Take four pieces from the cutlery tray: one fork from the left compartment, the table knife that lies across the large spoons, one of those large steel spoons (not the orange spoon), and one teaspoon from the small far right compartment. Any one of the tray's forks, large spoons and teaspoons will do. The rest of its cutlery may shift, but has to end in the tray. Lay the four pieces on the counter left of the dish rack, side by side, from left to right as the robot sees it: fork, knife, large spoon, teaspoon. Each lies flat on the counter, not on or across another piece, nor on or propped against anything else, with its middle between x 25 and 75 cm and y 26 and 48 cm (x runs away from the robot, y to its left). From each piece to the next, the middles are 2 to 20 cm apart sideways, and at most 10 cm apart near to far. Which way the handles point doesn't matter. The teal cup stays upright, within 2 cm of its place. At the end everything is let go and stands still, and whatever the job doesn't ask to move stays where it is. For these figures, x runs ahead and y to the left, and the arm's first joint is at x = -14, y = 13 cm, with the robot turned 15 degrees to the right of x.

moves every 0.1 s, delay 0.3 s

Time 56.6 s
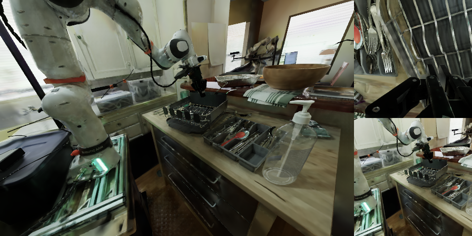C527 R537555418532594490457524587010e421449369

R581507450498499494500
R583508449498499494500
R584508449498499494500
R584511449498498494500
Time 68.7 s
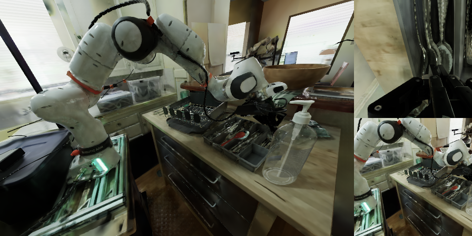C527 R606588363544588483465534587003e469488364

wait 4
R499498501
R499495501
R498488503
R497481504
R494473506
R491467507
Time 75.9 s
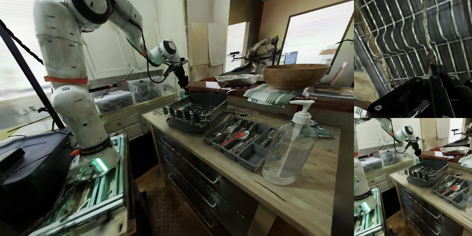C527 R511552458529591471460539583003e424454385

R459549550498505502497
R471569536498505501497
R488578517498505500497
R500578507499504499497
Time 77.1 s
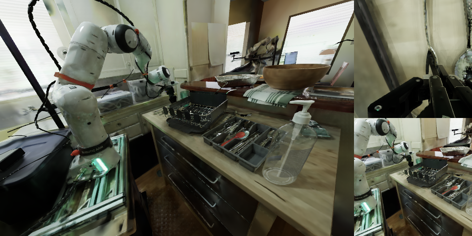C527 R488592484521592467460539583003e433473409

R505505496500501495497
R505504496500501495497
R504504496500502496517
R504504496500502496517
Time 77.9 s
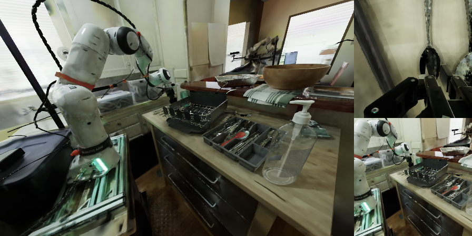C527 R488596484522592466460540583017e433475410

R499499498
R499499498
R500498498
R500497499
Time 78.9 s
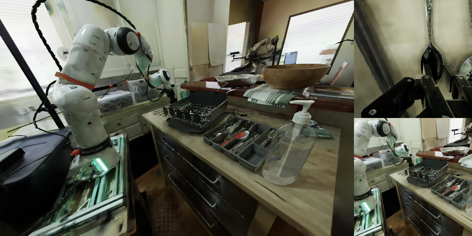C527 R489597483524591466463541583020e433475410

hold
hold
hold
hold
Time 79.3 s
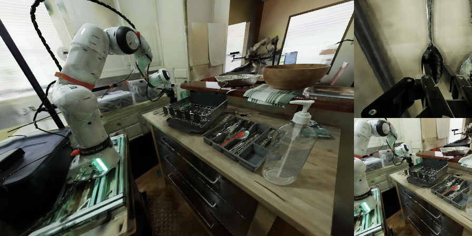C527 R489597483524591466463541583020e433475410

R497492504502499502500
R495483507504497503500
R489465513508495507500
R483450516511493511500
R476432513514490515500
R472420508516489517500
R471422498516489517500
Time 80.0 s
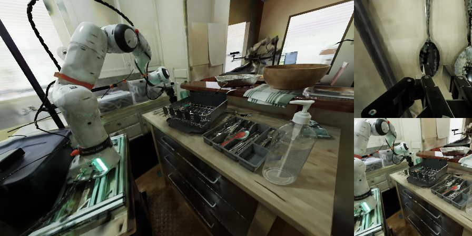C527 R488592486524593471460537584020e432472407

R471428490515489515500
R475444487512490513540
R478457487510492511540
R482472490508494508540
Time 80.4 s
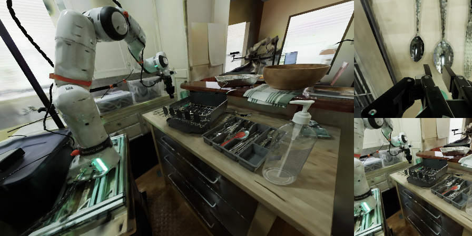C527 R482569490512598487447518583020e427461397

R486482494506495507540
R490490497505497505540
R492494501504498504535
R495496503503498503526
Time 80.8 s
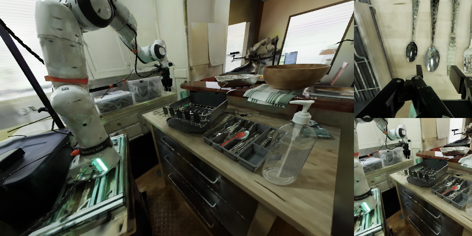C527 R477555486504600496440505580045e421454387

R496497504503499503517
R496497504503499503508
R497498504502499503500
R497497504502499503500
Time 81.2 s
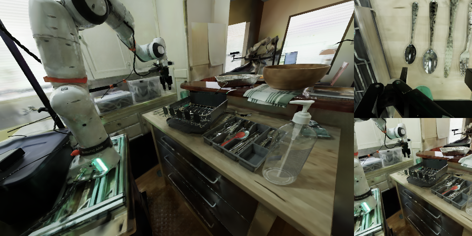C527 R475554485503600498439503579080e419452384

R497497505502499503500
R498497504502499502500
R499498504
R500498503
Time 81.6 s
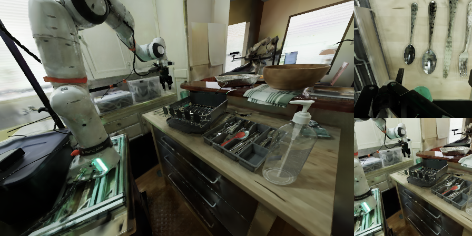C527 R475554485502600498439502579084e419452384

R500499502
hold
hold
hold
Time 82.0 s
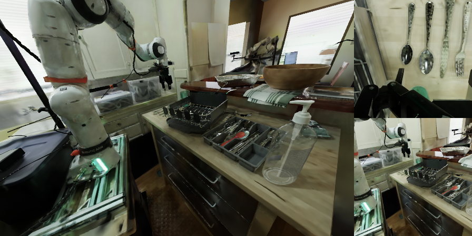C527 R474553485500600500438500579084e419452384

hold
hold
hold
hold
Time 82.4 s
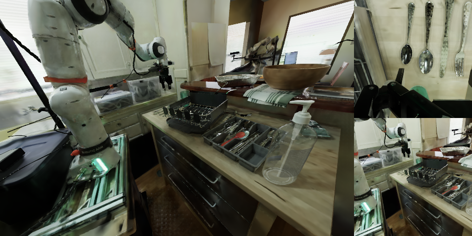C527 R474553486500600500438500579084e419452384

hold
hold
hold
hold
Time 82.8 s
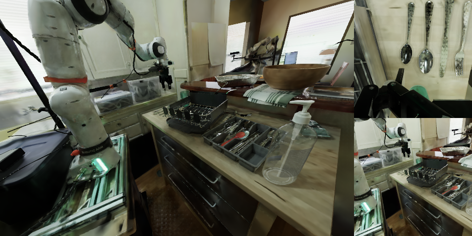C527 R474553486500600500438500579084e419452384

hold
hold
hold
hold
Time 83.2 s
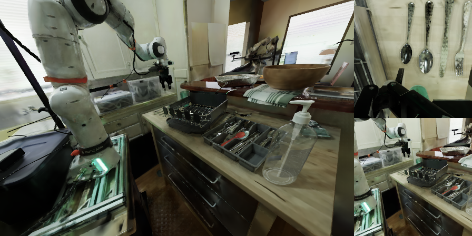C527 R474553486500600500438500579084e419452384

done
